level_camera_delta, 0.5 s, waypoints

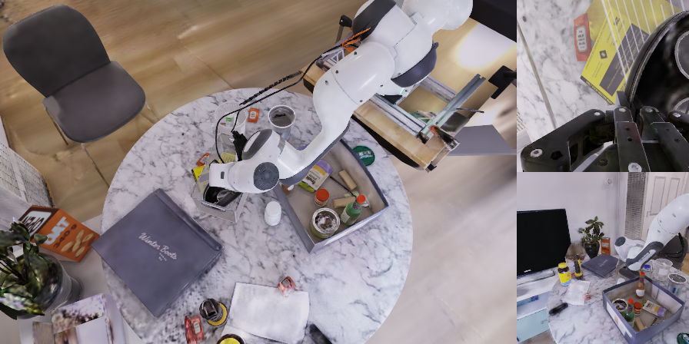R -141 999 495, -47 79 39, 58 61 -54, 6. Camera 1073, 0 89 46, 100 0 0

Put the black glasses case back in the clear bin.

R499503498498500501523
